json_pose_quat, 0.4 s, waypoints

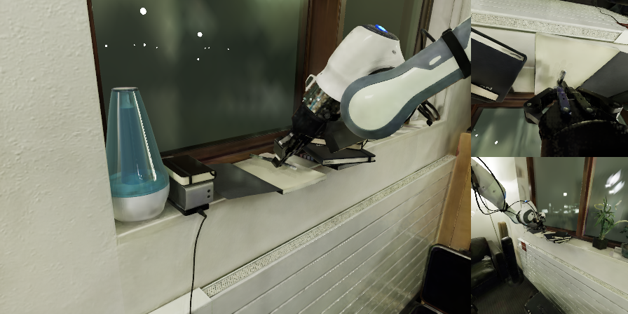R 787 138 34, 56 6 -82, -9 100 2, 8. Camera 317 683 278, 72 -62 -31, -65 -76 0
{"arm": {"position": [0.787, 0.138, 0.034], "rotation": [0.296, -0.040, 0.954, 0.021], "gripper": 0.008}}

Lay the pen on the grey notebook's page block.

{"arm": {"position": [0.792, 0.135, 0.023], "rotation": [0.298, -0.037, 0.954, 0.009], "gripper": 0.000}}
